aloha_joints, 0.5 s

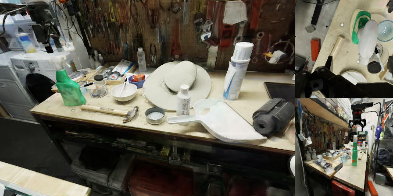R joints -10 -17 4 -122 -1 104 60, 461 -50 292, -5 -2 -100, 91 41 -6, 88. Camera -18 -612 441, 78 28 -57, 28 -96 -8
[-0.168, -0.292, 0.072, -2.121, -0.023, 1.809, 1.041, 1.00]

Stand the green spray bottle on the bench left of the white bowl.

[-0.165, -0.304, 0.106, -2.134, 0.013, 1.850, 1.205, 1.00]
